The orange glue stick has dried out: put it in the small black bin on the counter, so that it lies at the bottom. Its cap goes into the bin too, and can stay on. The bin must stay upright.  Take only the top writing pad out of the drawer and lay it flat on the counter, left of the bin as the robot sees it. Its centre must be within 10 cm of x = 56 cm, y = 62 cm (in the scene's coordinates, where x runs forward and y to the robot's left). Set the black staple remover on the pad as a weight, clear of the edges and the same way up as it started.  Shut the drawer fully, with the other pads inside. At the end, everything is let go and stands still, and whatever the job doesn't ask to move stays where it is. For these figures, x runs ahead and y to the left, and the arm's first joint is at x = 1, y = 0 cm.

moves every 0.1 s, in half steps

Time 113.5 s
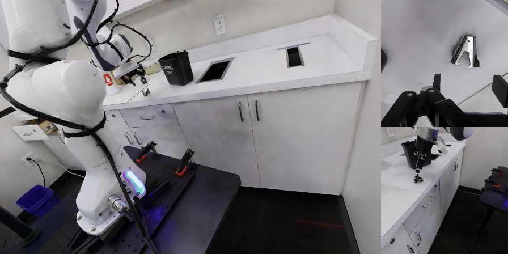C531 R401571523508592539402514488068e424454401

R484532500492510518500
R478534498492510518500
R480532496492508516500
R482530496492508514500
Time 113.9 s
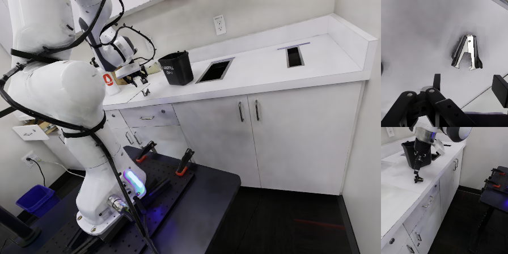C531 R402574525504593537401507493068e427457404

R482528496492506514500
R482528496492506512500
R482526494492506512500
R480522490494504510500
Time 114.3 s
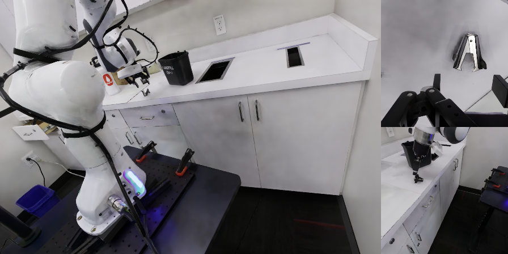C531 R403577526501593536400503496068e428459406

R478516486494502508500
R478512484494500506500
R478510482494500504500
R478508482494500504500
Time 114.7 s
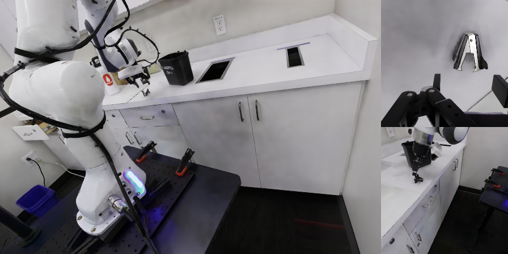C531 R403577527500593536400501497068e429460407

R478510480494500504500
R482508482494500504500
R490508482
R498506484
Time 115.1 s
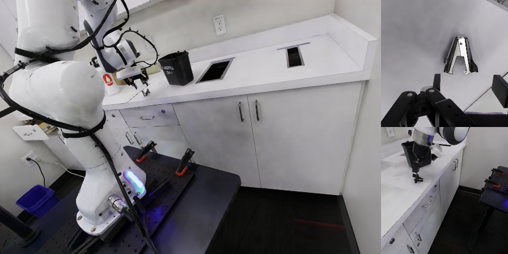C531 R399578526498594535400499497068e429460407

R504502488
R504500492
R504496496
R502496496
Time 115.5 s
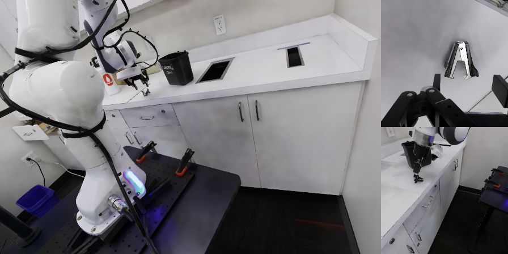C531 R400579525498594533400499497068e429460407

R502496498
R502496498
R502496498
R502496498
R502496498
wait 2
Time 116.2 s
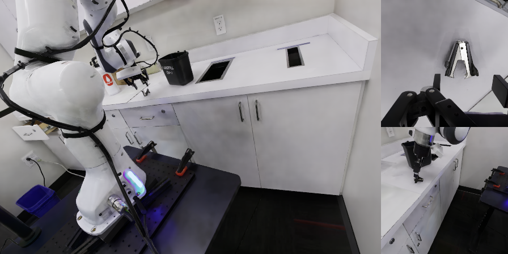C531 R400578525498594533400499497068e429460407

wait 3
R502518508500504500500
R502534516500506500500
R502548522502506500500
R496560528
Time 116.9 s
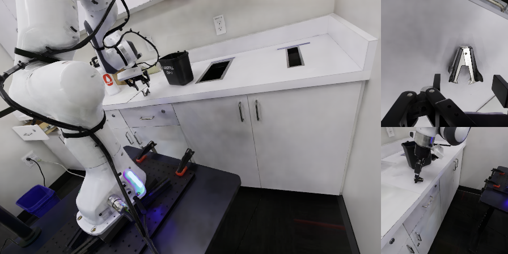C531 R401581524499595532400500498068e429460407

R491558536
R489552540
R489538540506502500500
R491528538506502500500
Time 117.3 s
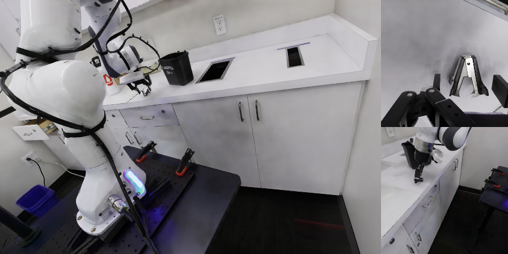C531 R401587525499595531400500499068e428463410

R491520534508502500494
R493516532508502500494
R494514528506500500489
R492512526506500500493
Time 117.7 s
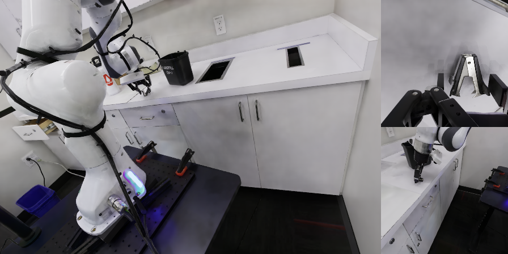C531 R401587525499595531400500499057e428464411

R492512526506500500488
R492512524506500500493
R492510522506500500488
R496506516504500500493
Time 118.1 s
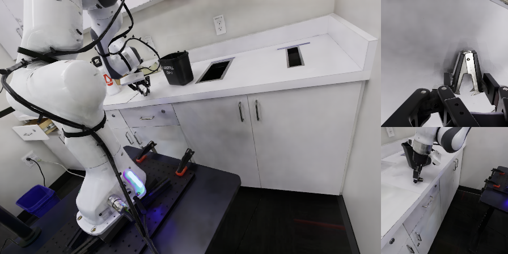C531 R400588527500594533400500499046e428466412

R498502508502502500486
R500500500500502500492
R500500496500500500462
R502500494500500500468
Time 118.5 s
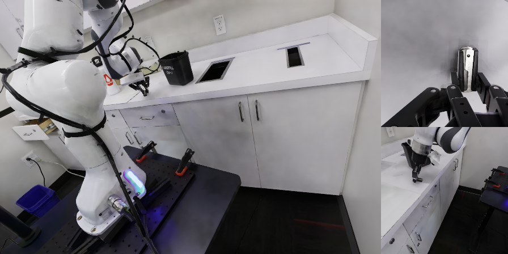C531 R400588529500594534400500500028e428466413

R502500494500500500471
R502500494500500500474
R502502494500500500474
R502502494498500500474
R502500494
R502502494
R502502494
R502500494
R500486490
R498470486
R496456482
R494440478
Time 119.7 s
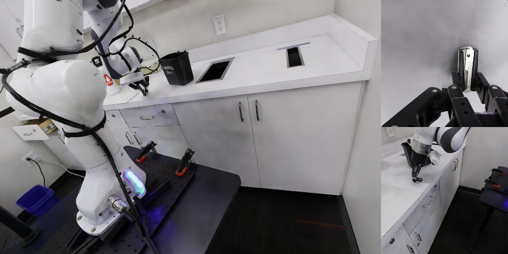C531 R399586529499594535400499499026e428466412

R496446476
R500458476
R502472478
R500480480
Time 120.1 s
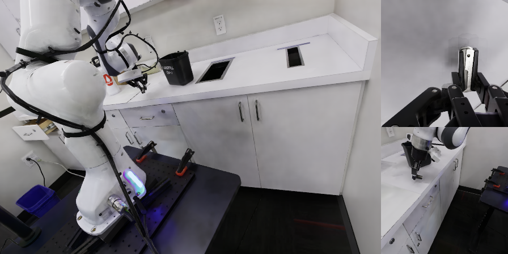C531 R399582528500594535400500500026e428463410

R500484482
R500484486
R502488490
R502492496
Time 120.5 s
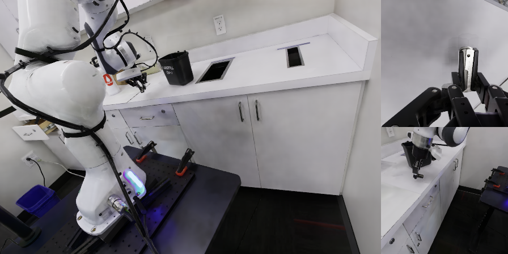C531 R399580526500594533400500500026e428461409

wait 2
R498502502
R498502504
R498502504
R498502504
R498502504
R498502504
R498502504
R498502504
R498502504
R498502504
R498502504
R498502504
R498502504
R498502504
R498502504
R500500504
R500500504
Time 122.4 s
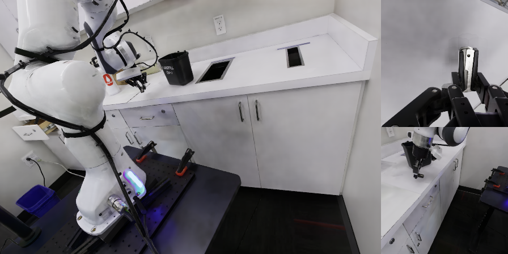C531 R399580526500594533400500499026e428461408

hold
hold
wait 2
R476498520
R451498537502498500490
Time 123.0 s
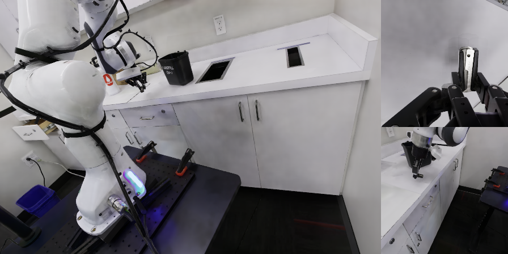C531 R399580527499594533400500499026e428461409

R435498551
R427502559500498498490
R429502563
R435504565498500498490
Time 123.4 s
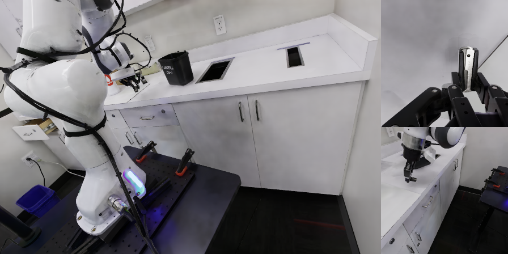C531 R387579534498594535400499496026e424466413

R437504567
R437504569
R437504569498502500490
R433504569
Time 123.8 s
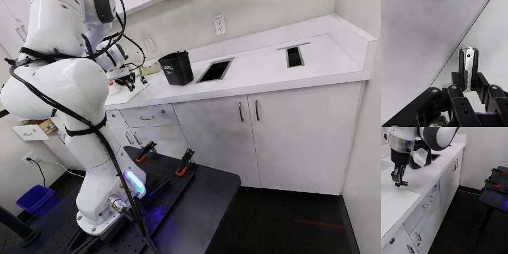C531 R377578542497594534400499494026e419473419

R431504571498500500490
R433506569
R433514571
R435524573498498498490
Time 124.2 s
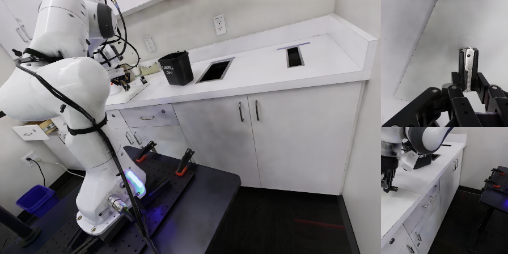C531 R366578551497594534400499494026e412482424

R453524559
R467534551
R479540546
R491540534
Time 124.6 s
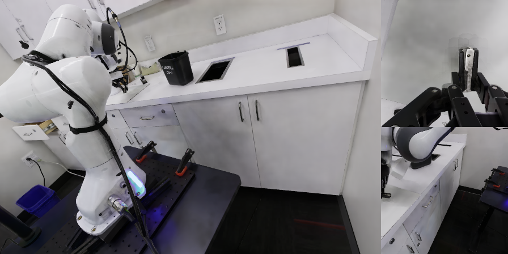C531 R358583558496594533400499493026e406495428

R500538524
R504528516
R506518510
R506506508
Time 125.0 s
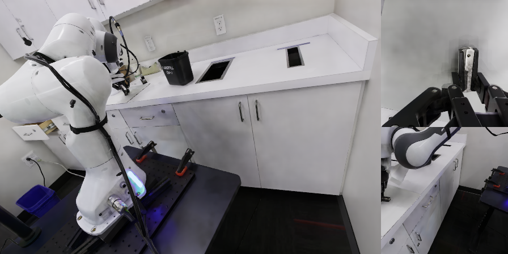C531 R357587560496594534400498494026e404501429

R506502504
R506504502500500496540
R506502500500500496540
R506502500500500496540
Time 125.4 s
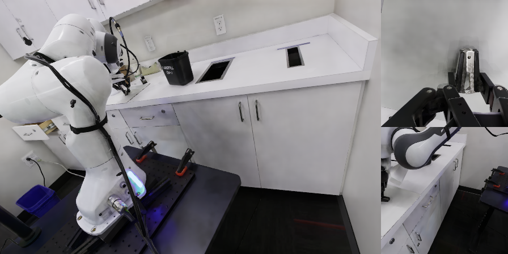C531 R358587560496594534400498494040e403502429

R504502500500500496532
R502500500500500498523
R502500500500500498514
R502500498498500500505
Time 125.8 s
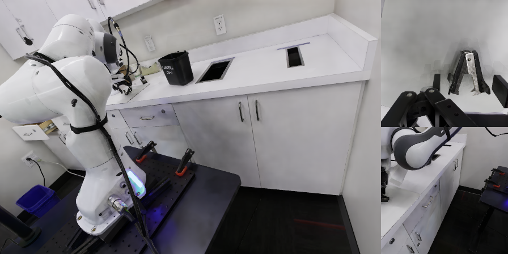C531 R358587560498594534400500494068e403502429

hold
hold
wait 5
R498478494
R496456490
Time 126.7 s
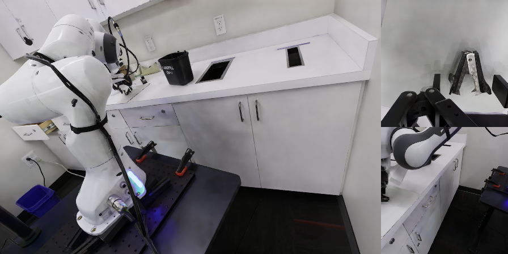C531 R358587560498594534400500494068e403501429

R494432480
R493416468
R495404442
R499400418
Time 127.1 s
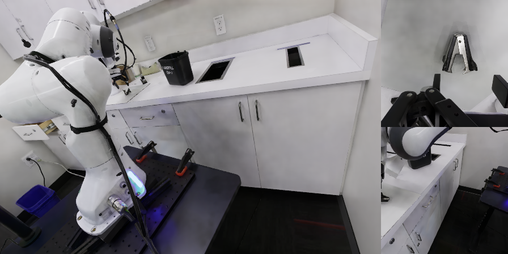C531 R356576560496594535400499493068e403494427

R504398400
R508398390
R512428406
R513460426
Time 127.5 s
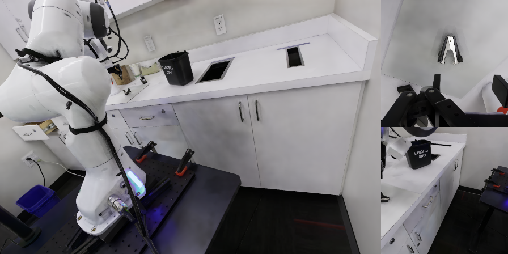C531 R355563552496594534400499492068e407480422

R515486446
R511502462
R506502474
R502502478
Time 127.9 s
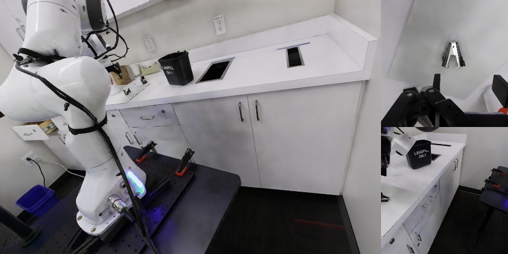C531 R357561547497594534400499494068e409474419

R498506482
R496508486
R496508492
R496506498
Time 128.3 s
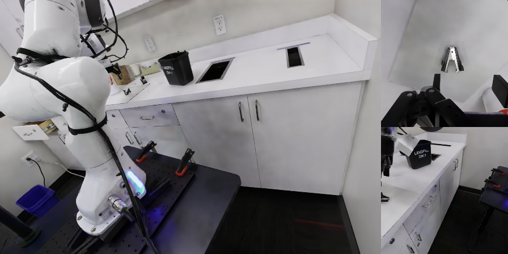C531 R357561544497594533400499494068e409472418

R500504504
R500500506
R502500506
R500500506
R500500506
R500500506
R500500506
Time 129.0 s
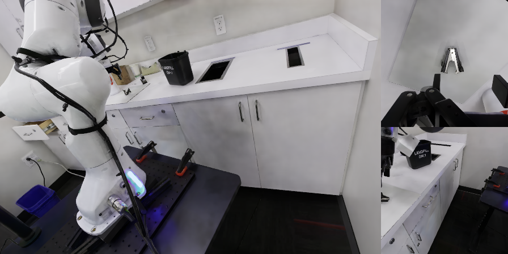C531 R357562544497594533400499494068e409472418

R500500506
R500500506
R498500506
R498502504
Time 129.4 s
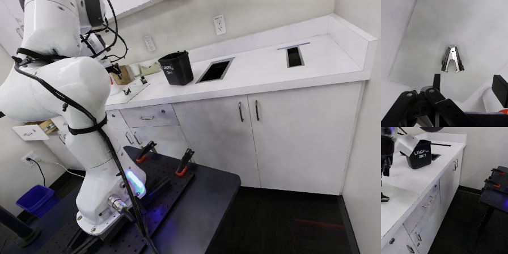C531 R357561545497594534400499494068e409472418

R498502504
R498504502
R498504502
R498504502
hold
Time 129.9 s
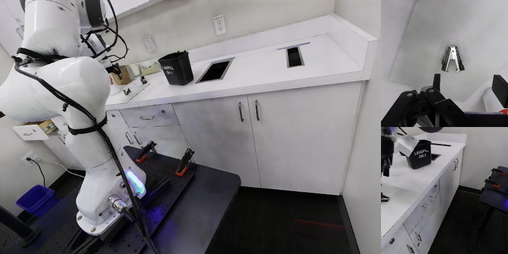C531 R357561545497594534400499494068e409473419

hold
hold
hold
hold
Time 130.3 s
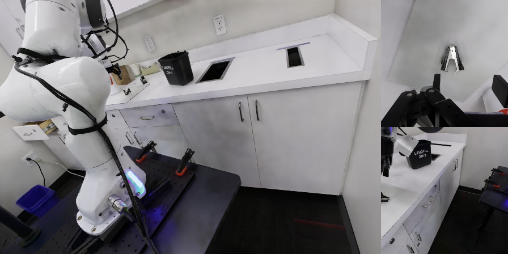C531 R357562545497594534400499494068e409473419

hold
hold
hold
hold
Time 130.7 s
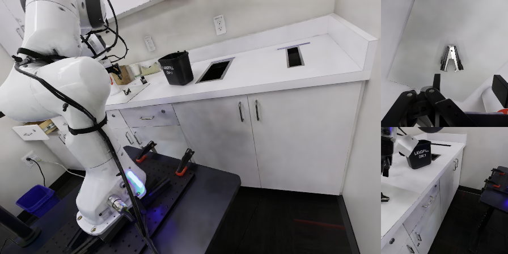C531 R356561545497594534400499494068e409473419

hold
hold
hold
hold
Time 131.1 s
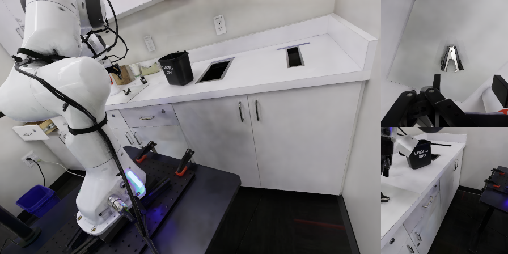C531 R356562545497594533400499494068e409473419

hold
hold
hold
hold
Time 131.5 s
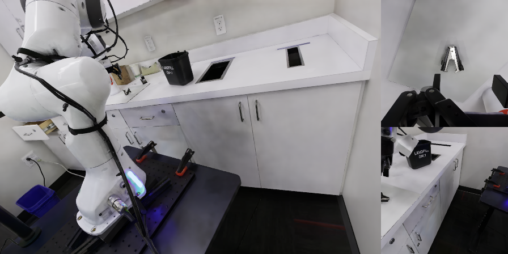C531 R356562545497594533400499494068e409473419

done
